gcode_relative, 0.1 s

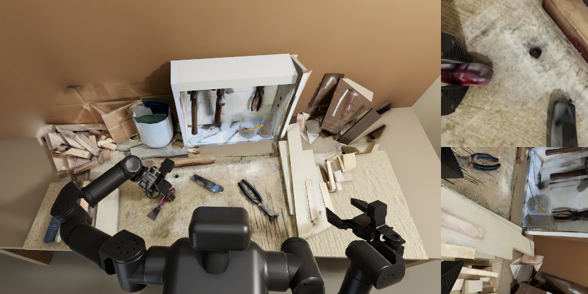R 269 -453 236, 76 31 -57, 37 -93 -2, 108. L 369 250 14, 7 -4 -100, -49 -87 0, 31. Camera -119 -9 1181, 56 1 -83, 3 -100 1

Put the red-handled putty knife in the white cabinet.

T2 G91 G1 X-0.7 Y-0.3 Z9.5 A0.0 B0.0 C0.0 S0.0
